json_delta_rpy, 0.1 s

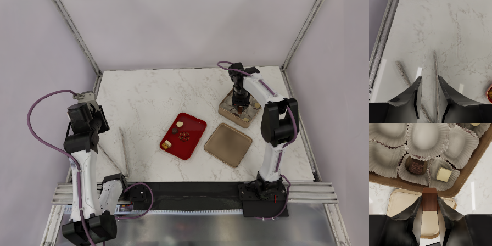R 379 -243 108, 23 -23 -95, -26 -95 16, 20. L 237 365 234, 79 20 -58, 26 -97 0, 23. Camera -190 -5 945, 50 4 -86, 0 -100 -4

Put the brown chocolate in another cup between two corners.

{"right": {"position": {"x": 7.8, "y": -14.7, "z": -4.4}, "rotation": {"roll": -0.6, "pitch": -0.4, "yaw": -3.7}, "grip": 0.10}}
